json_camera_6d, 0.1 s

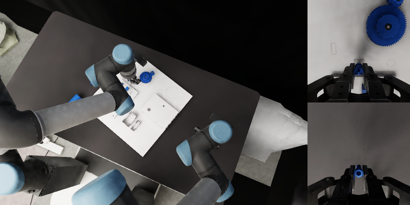R 223 164 1057, 0 24 97, 77 62 -15, 11. L -113 -112 1147, 0 24 97, 77 62 -15, 13. Camera 1130, 0 -24 -97
{"right": {"position": [0.223, 0.164, 1.057], "rotation": [0.639, -0.746, 0.187, 0.769, 0.621, -0.152], "gripper": 0.011}, "left": {"position": [-0.113, -0.112, 1.147], "rotation": [0.642, -0.744, 0.185, 0.767, 0.624, -0.153], "gripper": 0.013}}

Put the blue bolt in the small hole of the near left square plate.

{"right": {"position": [0.223, 0.164, 1.057], "rotation": [0.639, -0.746, 0.188, 0.770, 0.620, -0.152], "gripper": 0.000}, "left": {"position": [-0.113, -0.113, 1.142], "rotation": [0.642, -0.744, 0.185, 0.767, 0.624, -0.153], "gripper": 0.045}}
